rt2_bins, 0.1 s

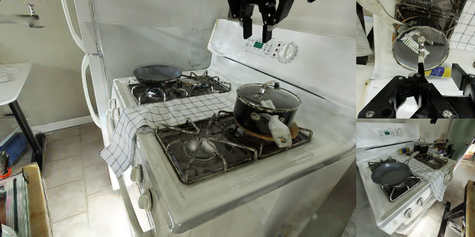R 618 -125 293, 37 -1 -93, 3 100 0, 45. Camera 224 -375 348, 52 67 -53, 81 -59 4

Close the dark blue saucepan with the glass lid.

0 128 128 128 128 128 128 125
